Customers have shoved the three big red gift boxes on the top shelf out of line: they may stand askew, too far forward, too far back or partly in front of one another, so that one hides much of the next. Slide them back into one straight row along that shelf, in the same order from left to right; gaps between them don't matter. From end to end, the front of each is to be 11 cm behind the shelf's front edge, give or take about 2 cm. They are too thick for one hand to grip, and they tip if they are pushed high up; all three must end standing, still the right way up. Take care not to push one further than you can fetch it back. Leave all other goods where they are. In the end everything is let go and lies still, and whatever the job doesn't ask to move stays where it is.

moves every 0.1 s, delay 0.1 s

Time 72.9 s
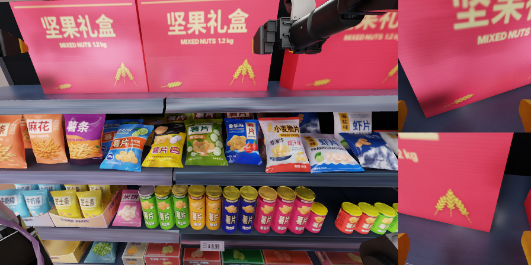C524 R547496380477525594597501524094 L371489385533511594594505467094

L489516503496498495500
L492514504497498497500
L494509503498498498500
L497503501
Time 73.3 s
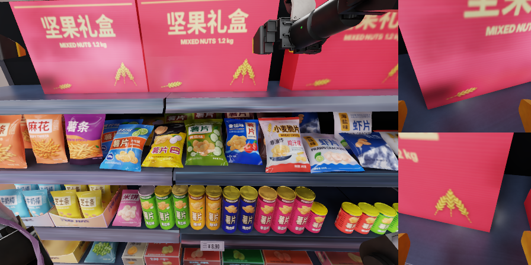C524 R547496380477525594597501524094 L369493385532513594595500468094

hold
hold
hold
hold
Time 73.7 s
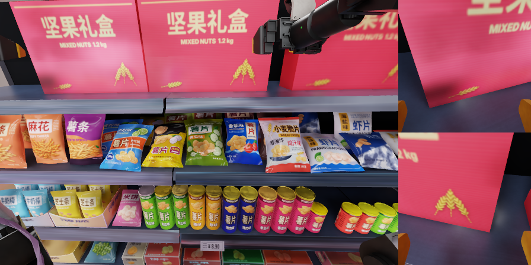C524 R547496380477525594597501524094 L368493386531514594595500469094

hold
hold
L501497499
L501497499
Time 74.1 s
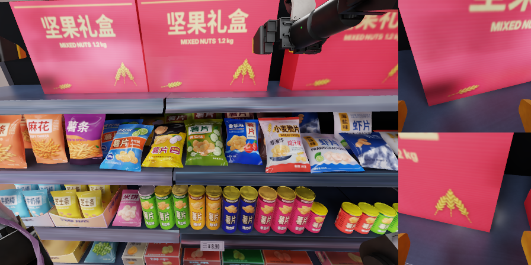C524 R547496380477525594597501524094 L368494386531514594595499469094

L501497499
L501496499
L501497499
L501497499
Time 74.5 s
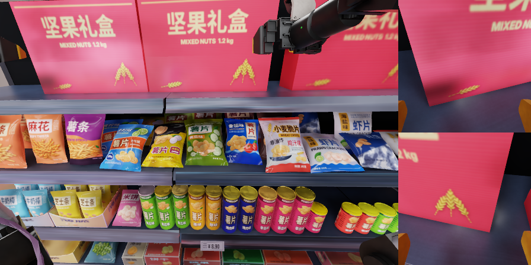C524 R547496380477525594597501524094 L368494386531514594595499469094

L501497499
L502497499
L502497499
L502497499
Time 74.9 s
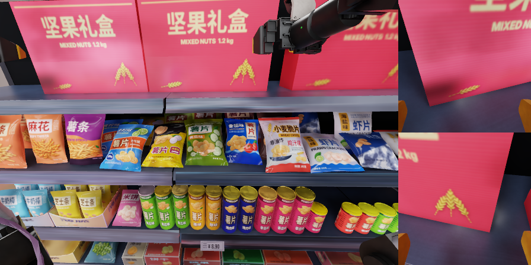C524 R547496380477525594597501524094 L368494386530514594595499469094

L502497499
L502497499
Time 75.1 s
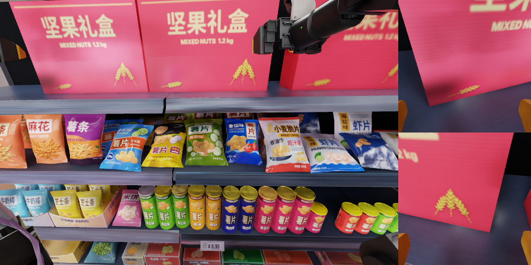C524 R547496380477525594597501524094 L368494386530514594595499469094

done
